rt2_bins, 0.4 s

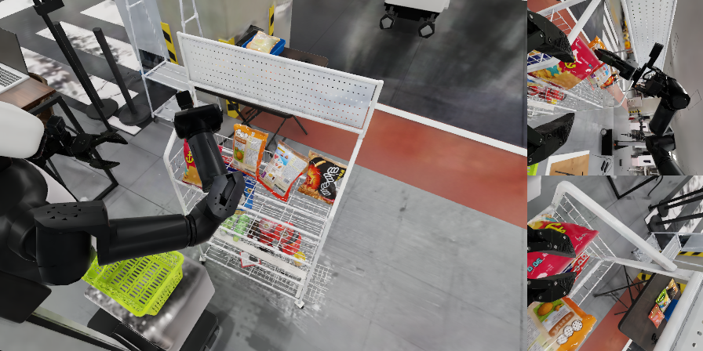R 584 -63 246, 53 38 -76, 70 -70 14, 25. L 353 97 284, 40 -90 -18, -91 -38 -14, 82. Camera -28 -662 1043, 54 29 -79, 47 -88 0

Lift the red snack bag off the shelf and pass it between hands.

0 119 128 126 104 142 177 108 128 128 128 128 128 128 40
